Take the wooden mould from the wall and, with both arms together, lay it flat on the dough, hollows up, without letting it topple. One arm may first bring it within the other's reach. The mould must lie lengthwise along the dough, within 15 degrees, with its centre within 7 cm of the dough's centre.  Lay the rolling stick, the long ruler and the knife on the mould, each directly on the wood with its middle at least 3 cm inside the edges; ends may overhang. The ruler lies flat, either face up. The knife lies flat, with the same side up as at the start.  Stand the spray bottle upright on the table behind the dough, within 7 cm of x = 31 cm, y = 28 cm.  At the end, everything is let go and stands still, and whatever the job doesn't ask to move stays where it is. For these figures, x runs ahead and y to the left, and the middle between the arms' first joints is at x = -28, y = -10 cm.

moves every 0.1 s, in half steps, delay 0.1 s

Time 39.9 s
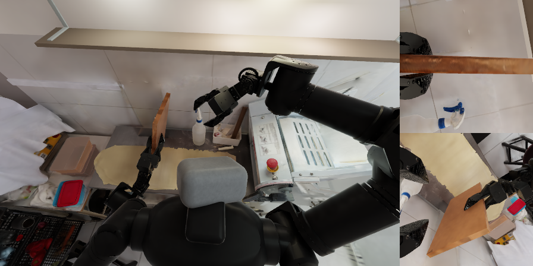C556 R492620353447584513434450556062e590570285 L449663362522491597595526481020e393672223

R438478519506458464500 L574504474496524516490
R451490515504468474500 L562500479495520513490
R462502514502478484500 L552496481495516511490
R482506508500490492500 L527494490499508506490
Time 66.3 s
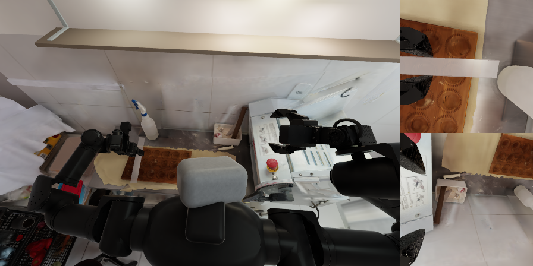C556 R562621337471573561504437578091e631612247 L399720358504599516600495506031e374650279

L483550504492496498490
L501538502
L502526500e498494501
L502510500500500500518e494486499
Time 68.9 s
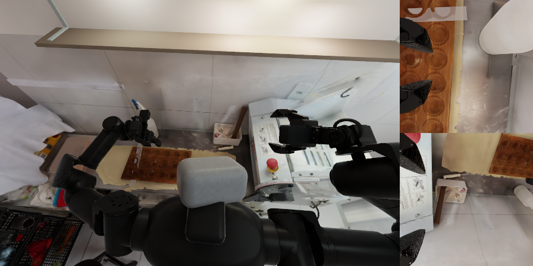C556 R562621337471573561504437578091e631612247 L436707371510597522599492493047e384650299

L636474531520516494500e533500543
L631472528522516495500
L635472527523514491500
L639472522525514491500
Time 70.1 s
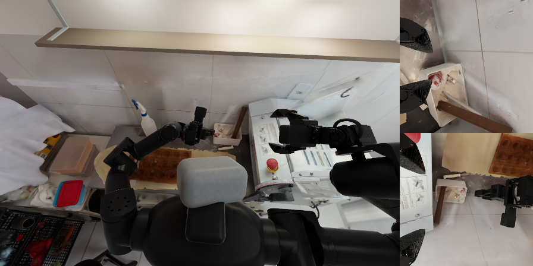C556 R562621337471573561504437578091e631612247 L517688388538566565590490458047e418662320

L634468515530516486500
L631472518527516488500
L629476519525518489500e581516506
L597488524518512494500e567510503
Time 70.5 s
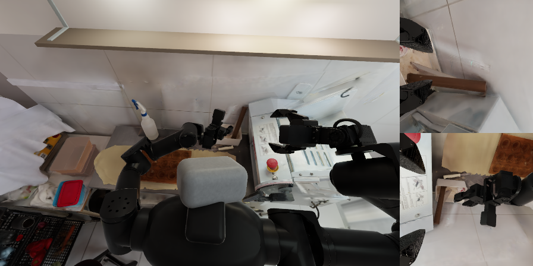C556 R562621337471573561504437578091e631612247 L544680393551546573583494445047e431664323

L568504524507508496500
L533504518
L509500506
hold
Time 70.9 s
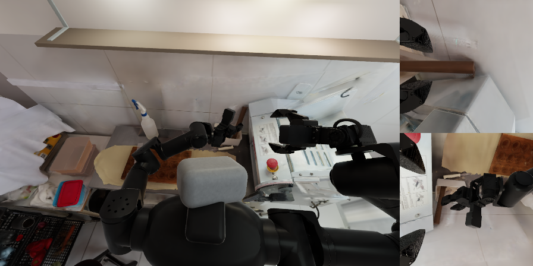C556 R562621337471573561504437578091e631612247 L553681396554543572581494442047e440665323

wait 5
L514512520
L528526539502500499500
L536536549502498499495
L537540552502498500495
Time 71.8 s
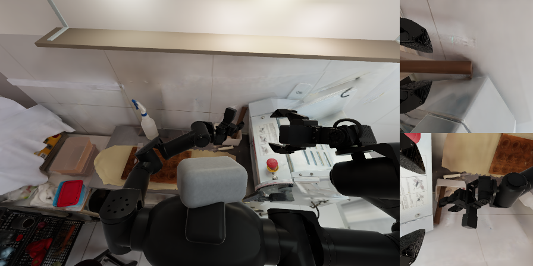C556 R562621337471573561504437578091e631612247 L558685403555541573581494442046e445664324

L534534547
L529528542
L515514522
L504506507
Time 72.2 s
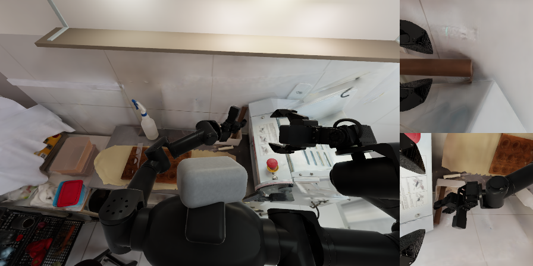C556 R562621337471573561504437578091e631612247 L564690410555541573581495442043e452663324

L500500502
hold
hold
hold
L500500498500500500467
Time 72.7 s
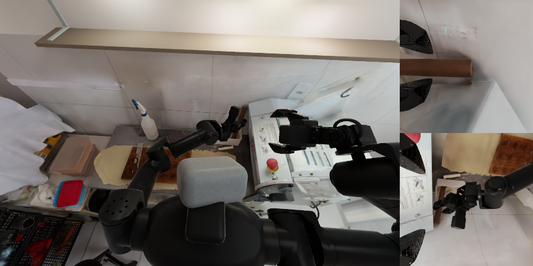C556 R562621337471573561504437578091e631612247 L564690411554541573582495442043e453662324

L500500498500500500467
L500500500500500500476
L500502500500500500486
L500502500500500500486
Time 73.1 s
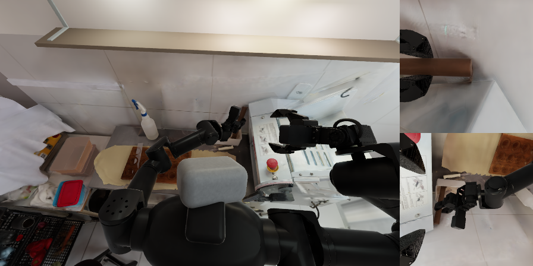C556 R562621337471573561504437578091e631612247 L564690411555541573581495442025e452663324

L500502500500500500486
L493478488507500496490
L485454474516500491490
L482434469517502490490
L482424469514502493490
L485412476510500494490
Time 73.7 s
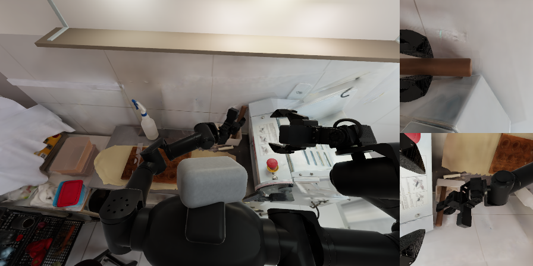C556 R562621337471573561504437578091e631612247 L560679405556530577581497442025e446664324

L488408479507500496490
L491420488505500497490
L494438492
L497466497
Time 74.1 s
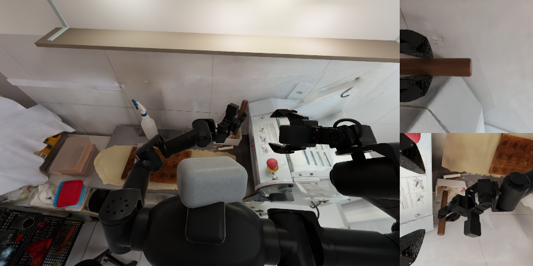C556 R562621337471573561504437578091e631612247 L558665402557528578581497442025e443662325

L498484501
L500496502
L500496500
L500496500
L500496500
L500496500
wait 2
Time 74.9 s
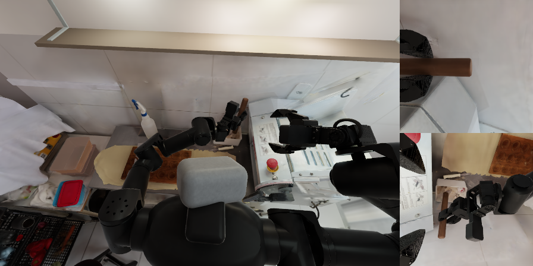C556 R562621337471573561504437578091e631612247 L558663402557527578581497442025e442661326

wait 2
L475506494493500504490
L450514486485500511490
L413528484478498515490
L393542475473498518490
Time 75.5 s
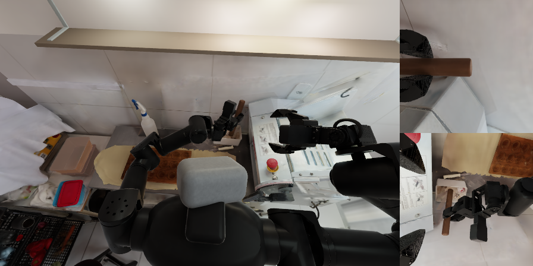C556 R562621337471573561504437578091e631612247 L549667398555540574581496442025e436659326

L379550474470496522490
L377554474470496522490
L376552476473496520490e444504483
L374554475473494520490e449506482
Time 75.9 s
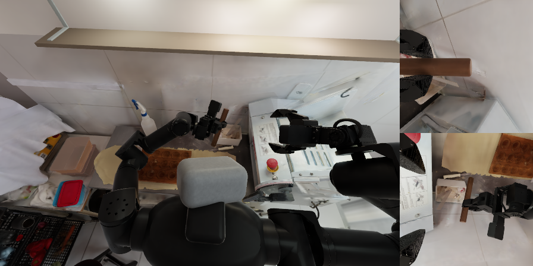C556 R562621337471573561504437578091e631612247 L524679392545563563583497444025e423657324

L380556470471494518490
L377558474471494518490
L372560475471492520490
L372560475473492520490
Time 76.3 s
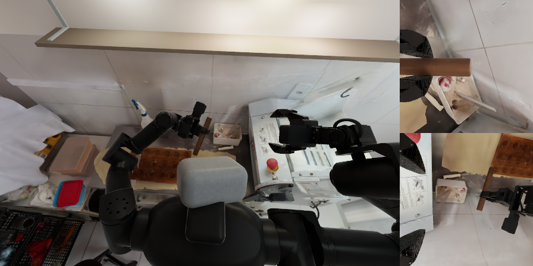C556 R562621337471573561504437578091e631612247 L499690384534581549585496447025e412656321

L373560471473494520490
L371560470473492520490
L371558470473492520490
L370558468473492520490e451456481
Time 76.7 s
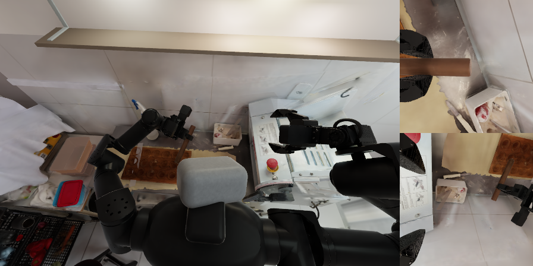C556 R562621337471573561504437578091e631612247 L474702377520592532587498451025e402650317

L370556468472490522490e455452483
L366554469474490525490
L368556467474490523490
L369556464474488523490
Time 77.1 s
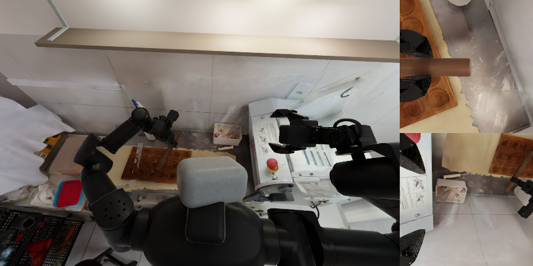C556 R562621337471573561504437578091e631612247 L449712370504599515590503456025e395644314

L382556467477488521490e485474494
L396556470479490518490e492474500
L432552482487494513490
L467554490492496506490
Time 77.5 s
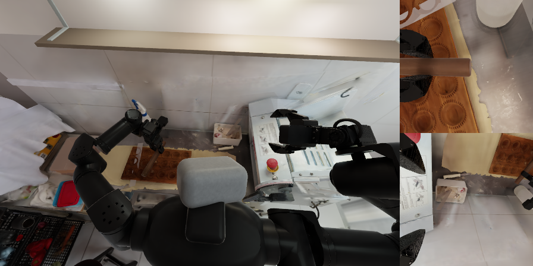C556 R562621337471573561504437578091e631612247 L428723365491600502592509462025e392642313

L496544493
L499530496
L500514498500500500517e500494502
L500506498500500500517e498490501
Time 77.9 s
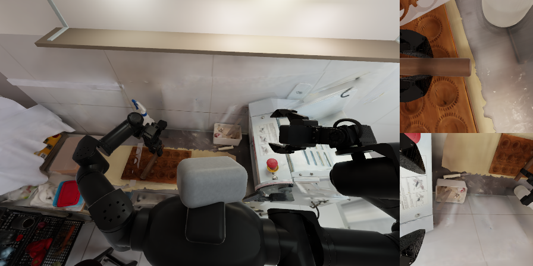C556 R562621337471573561504437578091e631612247 L429729365491600500592508462027e393643313

L496500499500500502514
L496502499500498500506
L496504499
L497504497
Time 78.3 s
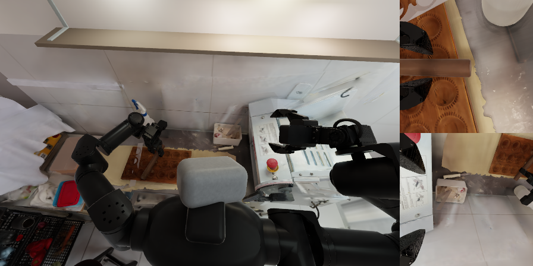C556 R562621337471573561504437578091e631612247 L428729365491600501592509462041e393642313

hold
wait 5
L500470500
L500442500
L508430508502504500500
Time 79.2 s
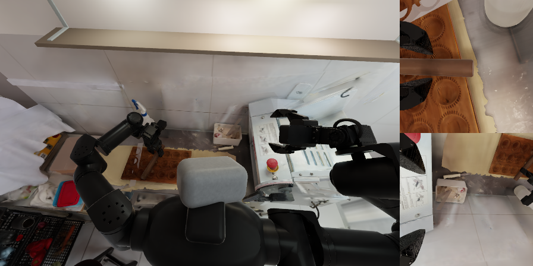C556 R562621337471573561504437578091e631612247 L428725364491600500592508462041e392641313

L517432508500506500500
L557456509503516495500e516462520
L592480511508524492500e525478524
L616496504513532489500
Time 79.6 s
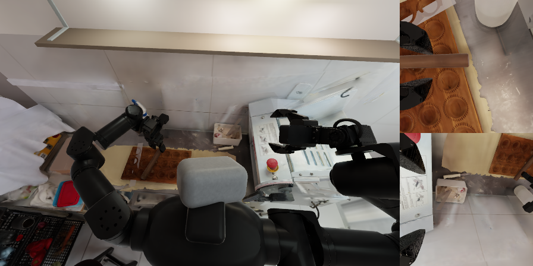C556 R562621337471573561504437578091e631612247 L436715366494600502590506456041e394635315

L627504501518534486500
L632506496518536484500
L637504493519538482500
L636502497521538482500
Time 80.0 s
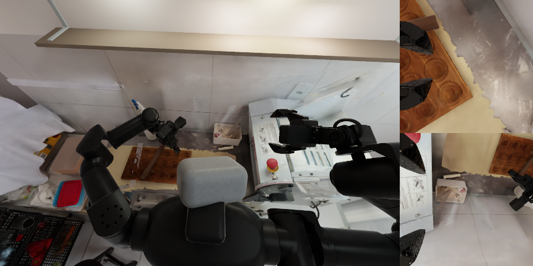C556 R562621337471573561504437578091e631612247 L464716366508598516575505434041e401639320

L636500497521538482500e539520519
L635498500518538484496e548512525
L630498505517540488500
L631500510515538489500
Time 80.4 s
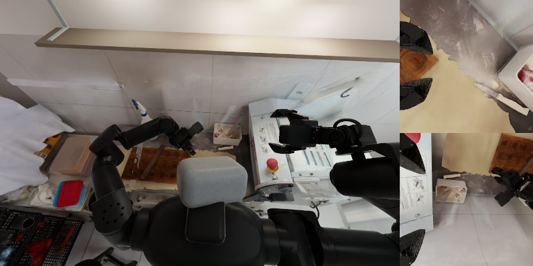C556 R562621337471573561504437578091e631612247 L491716368524593526555509417039e410643324

L630502514514536491500
L628504521512534494500
L626508525509534496500
L618514533508530500500
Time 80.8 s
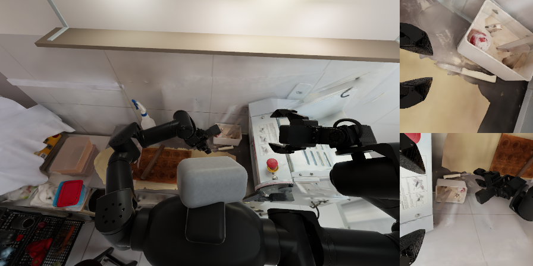C556 R562621337471573561504437578091e631612247 L518717373537589526532514406038e426645329

L606520537505528503500
L577528530503520503500
L548534525503512505500
L517524514501504504500
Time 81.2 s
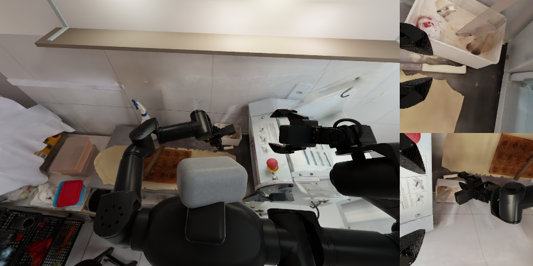C556 R562621337471573561504437578091e631612247 L535723379539589523517517403038e441641332

L505506505
L499498504
hold
hold
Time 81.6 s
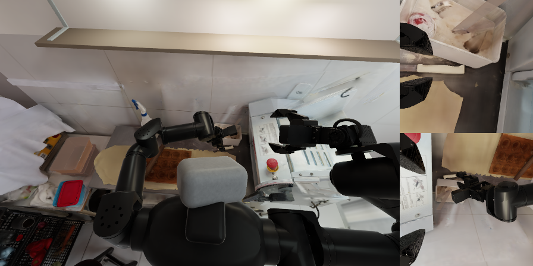C556 R562621337471573561504437578091e631612247 L536723379539589523517518403038e444642332

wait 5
L502532500500500500493
L504562501500502500493
L499564498498502501494
L495544497
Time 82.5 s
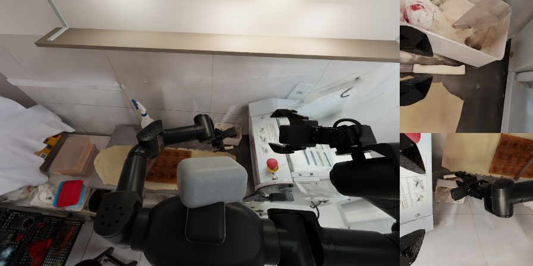C556 R562621337471573561504437578091e631612247 L536732379539589523516518403032e445644332

L500518498
L501510496e499514496
L502504499e499512498
L503502495
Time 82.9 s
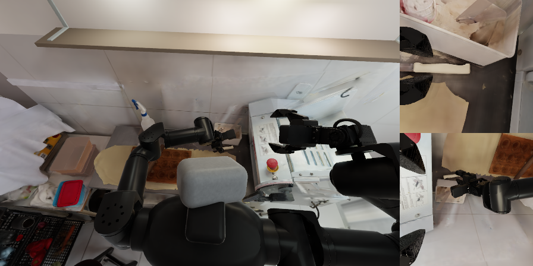C556 R562621337471573561504437578091e631612247 L536734380539589523516518403031e445647331

hold
hold
hold
L500500498500500500475
L500500500500500500475
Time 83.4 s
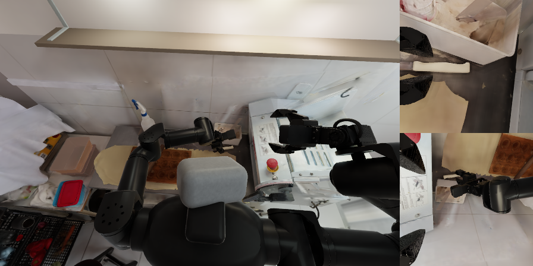C556 R562621337471573561504437578091e631612247 L536734379539589522516517403024e445647331

L500500500500500500483
L500500500500500500491
L500500500500500500491
L500500500500500500491
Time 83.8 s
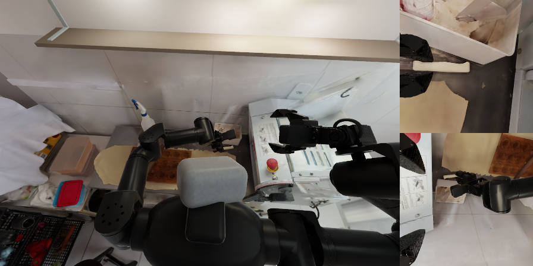C556 R562621337471573561504437578091e631612247 L536734379539589523516517403016e444647331

L494478492
L489458485
L489450487
L489454487
L494474492
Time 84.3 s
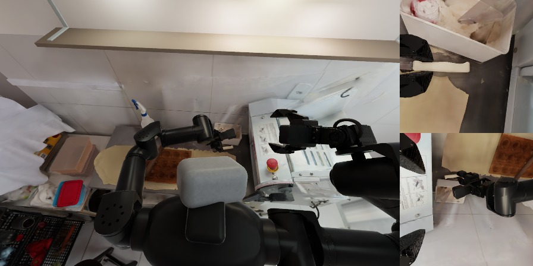C556 R562621337471573561504437578091e631612247 L534727376539590522516517403016e442645331

L500488500
hold
hold
L479492495500492500490
L456486488500486502490
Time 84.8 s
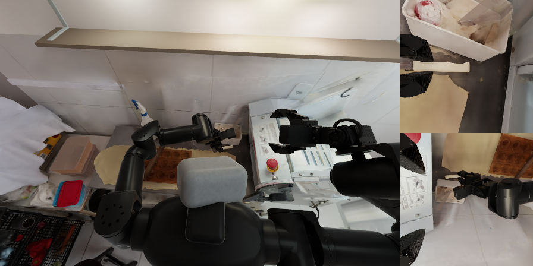C556 R562621337471573561504437578091e631612247 L532725375538589524518518403016e438645331

L423488476500478502490
L403488467500472502490
L388492462498470500490
L385490463500472498490
